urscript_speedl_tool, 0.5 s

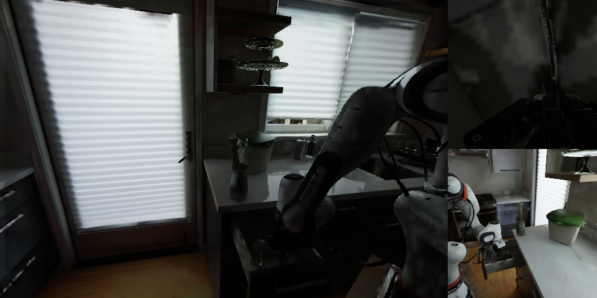R 250 605 560, 0 100 -1, -98 1 19, 6. Camera 475, 1 29 96, 100 -3 0

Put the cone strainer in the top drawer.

speedl(in_tool([0.000, 0.000, -0.001, 0.00, 0.00, -0.01]), a=5)
rq_move(168)
